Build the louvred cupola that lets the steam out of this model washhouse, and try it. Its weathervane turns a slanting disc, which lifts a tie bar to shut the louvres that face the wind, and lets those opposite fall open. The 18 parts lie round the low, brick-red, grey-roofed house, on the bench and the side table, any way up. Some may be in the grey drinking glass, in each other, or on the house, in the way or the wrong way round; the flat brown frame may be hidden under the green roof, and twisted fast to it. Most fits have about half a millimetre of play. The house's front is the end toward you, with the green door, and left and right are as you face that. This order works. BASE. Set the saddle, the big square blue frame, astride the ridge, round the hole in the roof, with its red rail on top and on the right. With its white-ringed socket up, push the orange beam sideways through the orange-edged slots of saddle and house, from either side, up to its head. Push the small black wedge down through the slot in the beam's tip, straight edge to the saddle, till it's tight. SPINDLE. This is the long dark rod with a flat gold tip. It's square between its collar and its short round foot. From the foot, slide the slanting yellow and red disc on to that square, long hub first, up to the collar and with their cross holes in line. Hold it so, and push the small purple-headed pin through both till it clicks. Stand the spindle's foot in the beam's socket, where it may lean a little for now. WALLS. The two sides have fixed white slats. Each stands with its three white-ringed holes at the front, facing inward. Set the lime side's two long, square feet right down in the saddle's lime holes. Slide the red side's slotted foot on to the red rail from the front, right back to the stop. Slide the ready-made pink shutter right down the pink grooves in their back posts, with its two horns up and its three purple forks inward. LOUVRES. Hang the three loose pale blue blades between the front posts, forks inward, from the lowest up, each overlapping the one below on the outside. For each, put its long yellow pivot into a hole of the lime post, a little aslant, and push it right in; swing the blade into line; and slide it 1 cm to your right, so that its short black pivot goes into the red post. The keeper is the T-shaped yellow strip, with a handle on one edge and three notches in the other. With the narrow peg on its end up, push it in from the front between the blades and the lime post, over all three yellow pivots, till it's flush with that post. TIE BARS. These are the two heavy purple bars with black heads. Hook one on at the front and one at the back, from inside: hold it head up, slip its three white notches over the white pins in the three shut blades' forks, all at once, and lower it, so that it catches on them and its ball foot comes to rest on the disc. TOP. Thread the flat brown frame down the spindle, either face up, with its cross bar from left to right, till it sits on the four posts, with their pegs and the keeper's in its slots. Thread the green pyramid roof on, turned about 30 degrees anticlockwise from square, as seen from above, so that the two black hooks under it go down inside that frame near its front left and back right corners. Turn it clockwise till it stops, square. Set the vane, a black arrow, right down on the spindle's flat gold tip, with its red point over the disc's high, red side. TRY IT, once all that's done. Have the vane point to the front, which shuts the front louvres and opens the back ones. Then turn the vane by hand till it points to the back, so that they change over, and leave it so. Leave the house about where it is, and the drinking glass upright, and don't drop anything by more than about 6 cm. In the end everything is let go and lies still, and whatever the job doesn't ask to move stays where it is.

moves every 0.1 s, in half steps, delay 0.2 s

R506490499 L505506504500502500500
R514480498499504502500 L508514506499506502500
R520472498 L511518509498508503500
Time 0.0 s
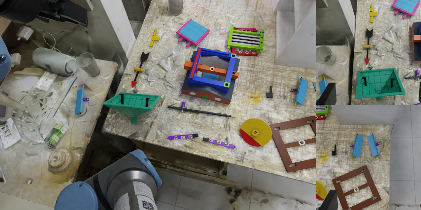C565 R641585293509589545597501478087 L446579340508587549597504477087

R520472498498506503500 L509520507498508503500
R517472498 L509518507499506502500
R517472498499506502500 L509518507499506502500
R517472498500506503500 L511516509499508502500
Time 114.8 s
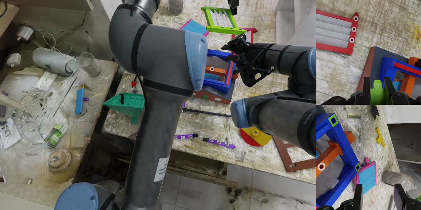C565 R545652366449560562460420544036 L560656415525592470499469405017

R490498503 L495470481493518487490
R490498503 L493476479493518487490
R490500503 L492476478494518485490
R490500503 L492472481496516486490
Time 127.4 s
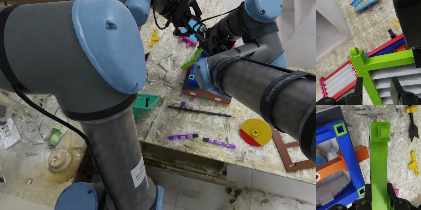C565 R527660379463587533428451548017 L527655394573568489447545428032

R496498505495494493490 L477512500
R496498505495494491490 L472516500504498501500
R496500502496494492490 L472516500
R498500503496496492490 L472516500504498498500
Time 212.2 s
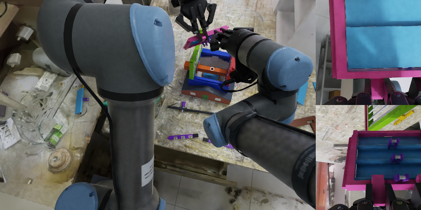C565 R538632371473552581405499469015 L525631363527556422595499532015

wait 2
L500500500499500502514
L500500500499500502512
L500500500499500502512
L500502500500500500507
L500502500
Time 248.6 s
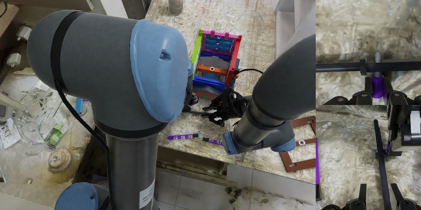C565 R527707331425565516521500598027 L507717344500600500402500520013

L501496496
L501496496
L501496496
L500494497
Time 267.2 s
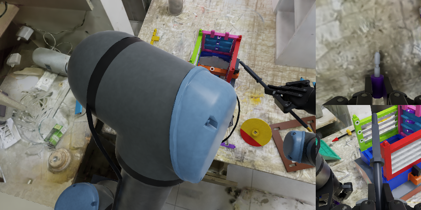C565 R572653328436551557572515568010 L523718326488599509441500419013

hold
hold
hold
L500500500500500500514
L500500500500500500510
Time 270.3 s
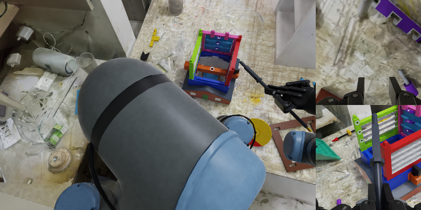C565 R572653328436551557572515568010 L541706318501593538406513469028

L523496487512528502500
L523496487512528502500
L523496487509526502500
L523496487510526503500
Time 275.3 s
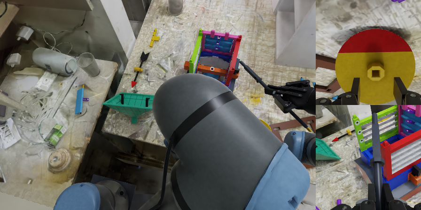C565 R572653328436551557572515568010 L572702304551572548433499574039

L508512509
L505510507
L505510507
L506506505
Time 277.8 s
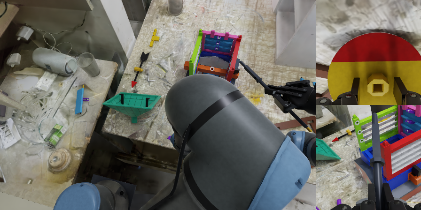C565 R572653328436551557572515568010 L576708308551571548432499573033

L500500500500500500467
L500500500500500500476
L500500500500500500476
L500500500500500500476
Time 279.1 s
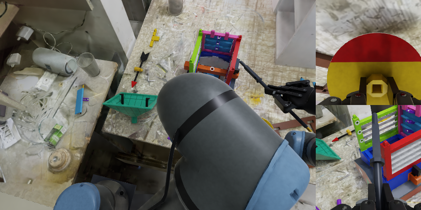C565 R572653328436551557572515568010 L576701308550572548432499573024

L433420510474490510490
L425418517468488511490
L427426518467486509490
L430434521467486509490
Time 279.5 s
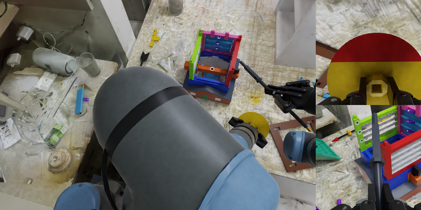C565 R572653328436551557572515568010 L565687310543582539428505569024

L433438520467484509490
L434440522467484509490
L437440524467482509490
L439440525465482508490
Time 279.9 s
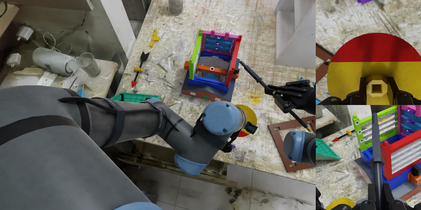C565 R572653328436551557572515568010 L552676313534591523421515559024

L440440527464480507490
L443442526464480507490
L446444526464480507490
L450448527464478507490
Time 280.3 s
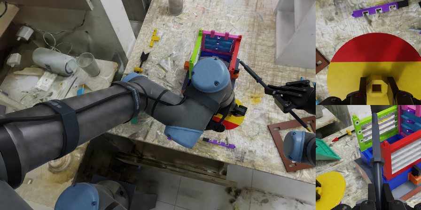C565 R572653328436551557572515568010 L540666318527596505413522545024

L455448528464478507490
L460450527467476507490
L463452527467476507490
L468456528465476505490
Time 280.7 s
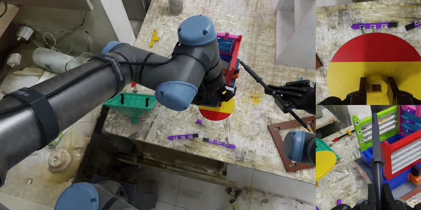C565 R572653328436551557572515568010 L532657322523596486407526526024

L472458532463476504490
L478460534465476505490
L481464533465474505490
L487466533466474504490
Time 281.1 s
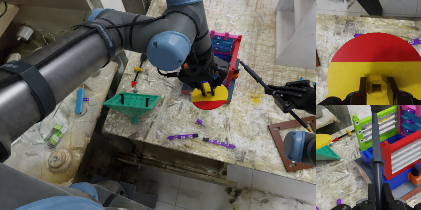C565 R572653328436551557572515568010 L526649328523592468404527506024

L491468534466474504490
L497470536466474504490
L500472538466474504490
L503476535469476503490
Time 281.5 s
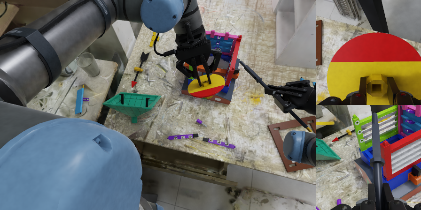C565 R572653328436551557572515568010 L524643334527584452404523484024

L505480532475480503490
L508484529478482503490
L505490519486488502490
L505492519486488502490
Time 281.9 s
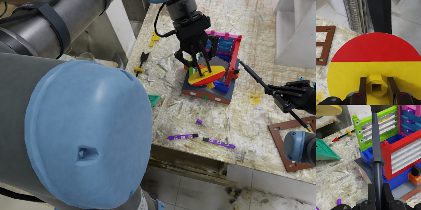C565 R572653328436551557572515568010 L525639340533575442407517468024

L507492521484488500490
L512490530479484501490
L509492520486488502490
L511494522486488502490
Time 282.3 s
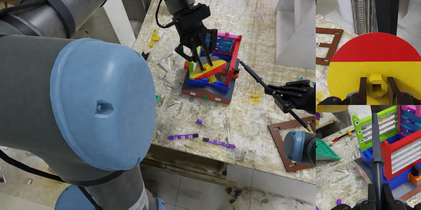C565 R572653328436551557572515568010 L527637344538569438410512459024

L511494524486488502490
L515494530480484502490
L511494524483486502490
L514496524483486502490
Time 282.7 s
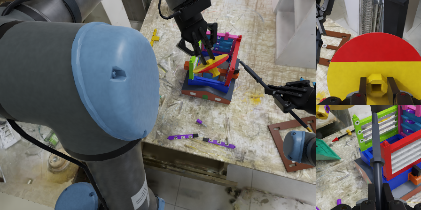C565 R572653328436551557572515568010 L529636348542563434413507451024

L516498525486488502490
L519500528486488502490
L518500529484488500490
L512500520489490501490
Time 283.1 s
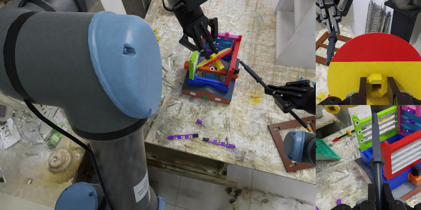C565 R572653328436551557572515568010 L532636352547557432417501444024

L513502518489490501490
L515504517492492501490
L518506522489492501490
L515506520492492501490
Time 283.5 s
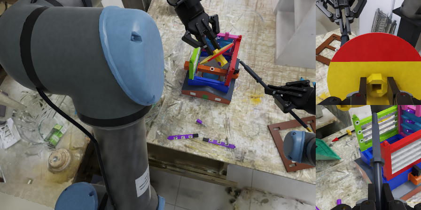C565 R572653328436551557572515568010 L534636356551552431421496439024

L515504517492492501490
L512504514492494501490
L512504514492494501490
L508504512494496501490
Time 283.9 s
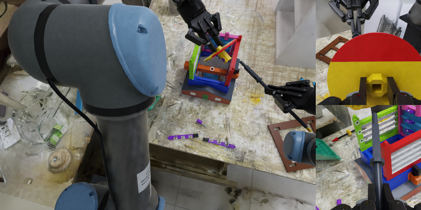C565 R572653328436551557572515568010 L537637359554548431424492435024

L509502507496496499490
L509504505497496500490
L512504504494496501490
L511504506
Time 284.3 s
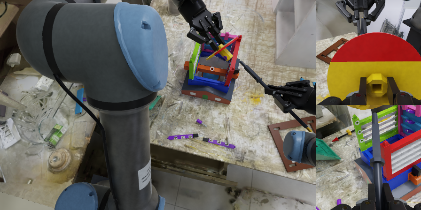C565 R572653328436551557572515568010 L539638361555546431426490434024

L509504505497498500490
L508504503497498500490
L509504502
L509502502497498500490
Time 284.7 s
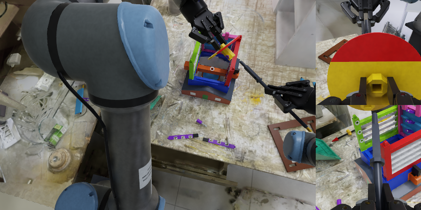C565 R572653328436551557572515568010 L540639362556545431427488433024

L509502502
L508502503497496500490
L506504502
L503502502
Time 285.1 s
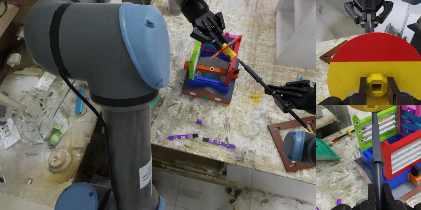C565 R572653328436551557572515568010 L541639362557544431428487432024

L503502500
L504502498
L505502497
L505502497
L504500495
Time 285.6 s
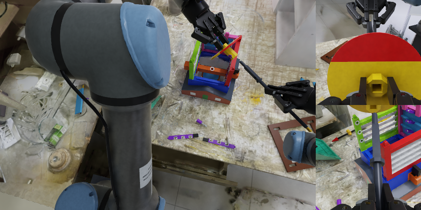C565 R572653328436551557572515568010 L542640362558543431428486432024

L504500495
L505500494
L505498497
L504498498
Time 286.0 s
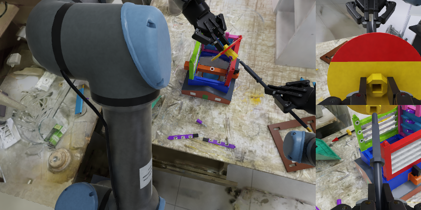C565 R572653328436551557572515568010 L543640362558543431428486432024

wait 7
L501500498
L502500497502500501490
L504500495503500502490
L504500495
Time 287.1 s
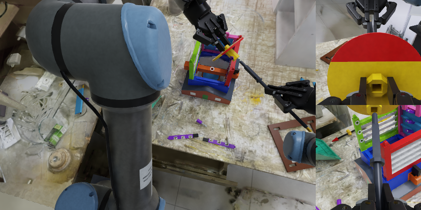C565 R572653328436551557572515568010 L543640361558544431428486432024

L504500495503500502490
L504500495505500504490
L504500495505500504490
L501500496
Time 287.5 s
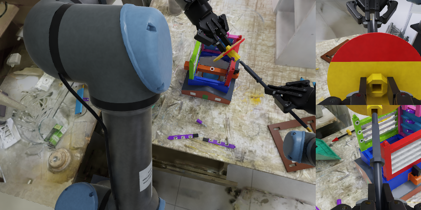C565 R572653328436551557572515568010 L544640360557546432429487431024

L501500496503500502490
L501500496
L502500497505500504490
L502502497
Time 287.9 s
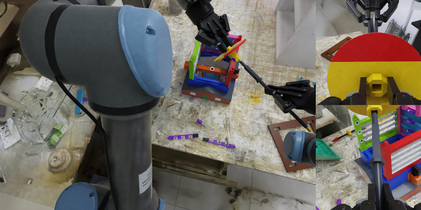C565 R572653328436551557572515568010 L545640360556549433429487431024

L504502495
L504502495
L504502495
L502502497
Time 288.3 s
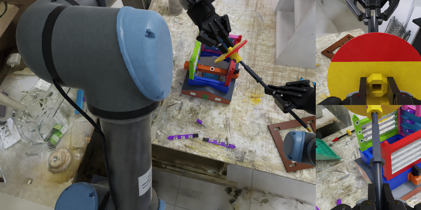C565 R572653328436551557572515568010 L545640359556550434429487431024

L504502495
L505502494
L500500500
hold
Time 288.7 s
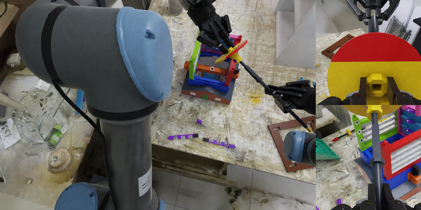C565 R573653328436551557572515567010 L546640359556550434429488430024

hold
L500504500
L500504500
hold
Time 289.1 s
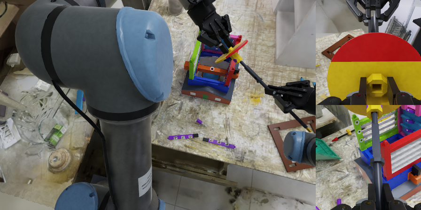C565 R573653328436551557572515567010 L546640359556550434429488430024

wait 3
L499502502
L497502500
L496502502
L498502499
L500502497
L502502497
L504502495
L505502494
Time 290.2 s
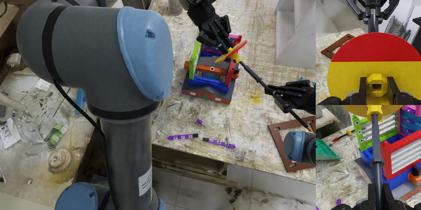C565 R572653328436551557572515568010 L545641359556550434429488431024

L506500492
L500500500
hold
L499500502
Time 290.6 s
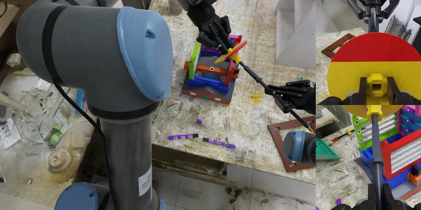C565 R573653328436551557572515567010 L545641359556550434429488430024

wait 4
L499498502
L499496502
L499496502
L499496502
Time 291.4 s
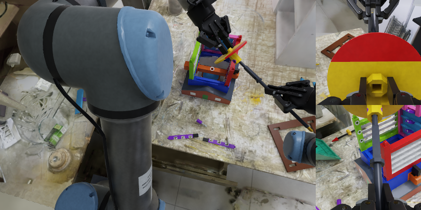C565 R572653328436551557572515568010 L545641359556550434429487431024

L499496502
L500496500
L501498498
L502498497
L504500495
L504498495
L504498495
L504498495
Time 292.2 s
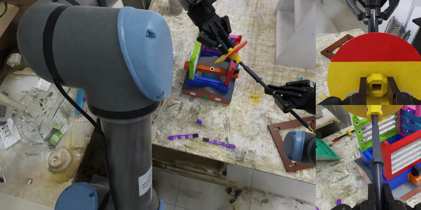C565 R572653328436551557572515568010 L546641359556550434429487431024

L504498495
L504498495
L505498497
L507498495
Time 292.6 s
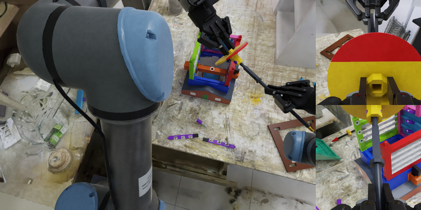C565 R572653328436551557572515568010 L546641358556550434429487431024

L507498495
L504498495
L504498495
L504498495
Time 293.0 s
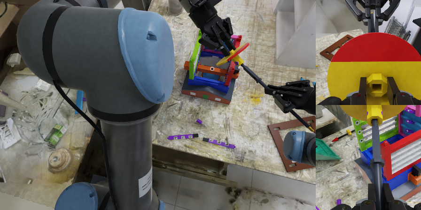C565 R572653328436551557572515568010 L547642357556550434429487431024

L504498495
L505498497
L504498495
L504498495
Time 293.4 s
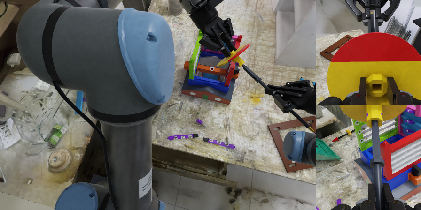C565 R572653328436551557572515568010 L547642356556550434429487431024

L504498495
L505498497
L507498495
L504498495
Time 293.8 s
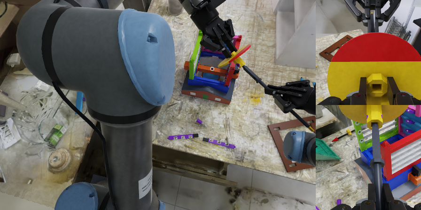C565 R572653328436551557572515568010 L548642356556550434429487431024

L504498495
L504498495
L505498494
L506498492
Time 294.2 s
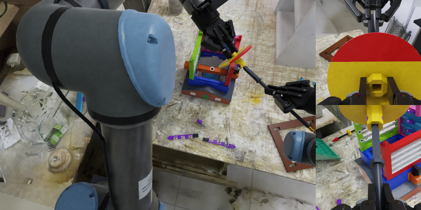C565 R572653328436551557572515568010 L549642355556550434429487431024

L506498492
L507498495
L507498495
L507498495
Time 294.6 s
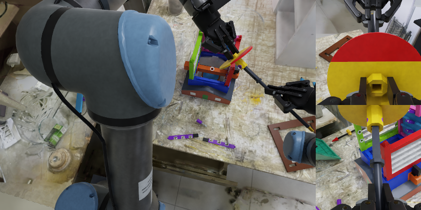C565 R572653328436551557572515568010 L549643354556550434429487431024

L505498494
L505498494
L505498494
L504498495
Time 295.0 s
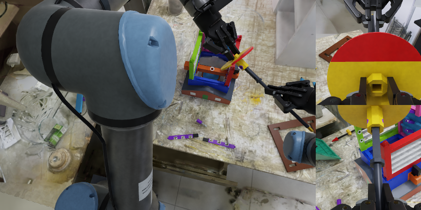C565 R572653328436551557572515567010 L550643354556550434429487431024

L502498497
hold
hold
hold
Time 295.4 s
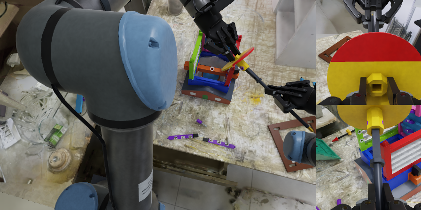C565 R572653328436551557572515568010 L550643353556550434429487431024

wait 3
L507502495
L512504489
L515504484
L512504484
L512504484
L511504486
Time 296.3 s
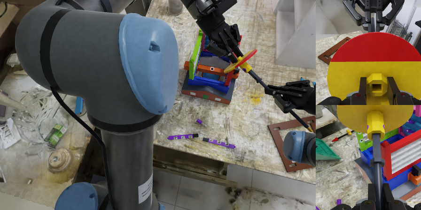C565 R572653328436551557572515567010 L553643351556550434429487431024

L513504487
L512504489498500499490
L512504489
L509504489
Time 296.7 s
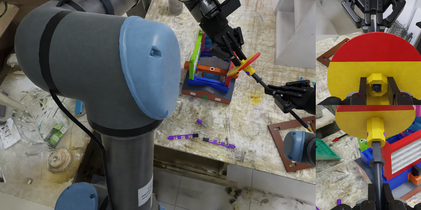C565 R572653328436551557572515568010 L555644348556550434429487431024

L509504489
L506504492
L508504493
L507502495
